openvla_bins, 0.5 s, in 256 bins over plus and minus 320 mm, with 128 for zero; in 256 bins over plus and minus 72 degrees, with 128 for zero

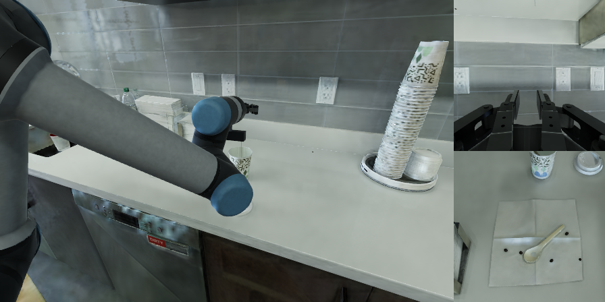R 49 -142 721, 29 -25 92, -96 -11 27, 24. Camera 488, -3 -88 -47

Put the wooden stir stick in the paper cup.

128 174 150 127 111 119 73
